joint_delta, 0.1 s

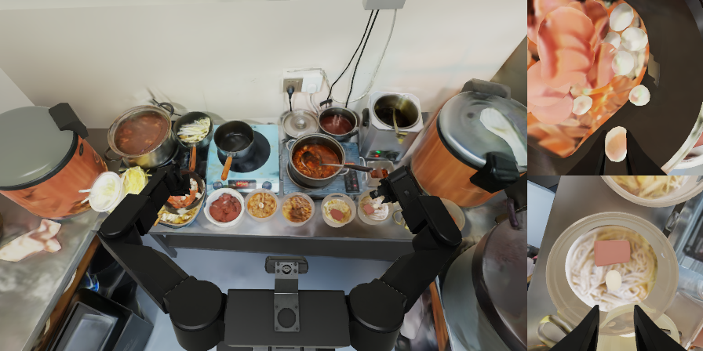R joints -62 45 70 -55 58 70 -51, 497 -419 140, 0 17 -98, 92 38 6, 28. L joints 66 -49 -86 63 103 20 -64, 509 383 142, 4 -19 -98, 20 -96 20, 15. Camera -86 38 1331, 50 2 -87, 2 -100 -1

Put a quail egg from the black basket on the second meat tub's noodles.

R500500500500500500500501 L504500497501495497496498
